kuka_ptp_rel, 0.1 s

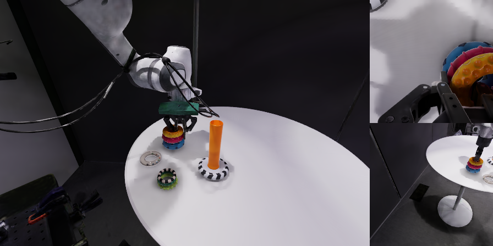R joints -17 34 20 -107 -16 138 -27, 638 15 49, -1 0 -100, -63 78 0, 29. Camera 252 -417 428, 60 64 -48, 72 -69 -2

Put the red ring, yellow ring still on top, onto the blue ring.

GRIP(0.2)
